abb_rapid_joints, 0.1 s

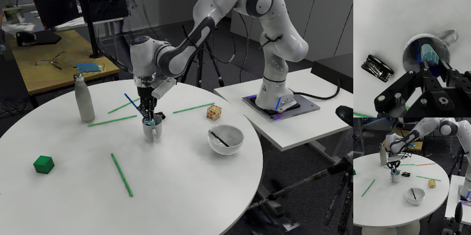R joints 0 34 -1 -95 2 127 49, 672 -1 122, -5 1 -100, 77 63 -3, 23. Camera 940 903 772, -33 -75 -57, -92 40 0
MoveAbsJ [0.3,33.8,-0.7,-95.0,2.4,126.8,49.4], vmax, fine, tool0;
g_MoveTo 22.8;

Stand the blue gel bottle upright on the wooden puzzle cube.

MoveAbsJ [0.3,29.6,-0.7,-94.2,2.3,121.6,49.6], vmax, fine, tool0;
g_MoveTo 0.0;
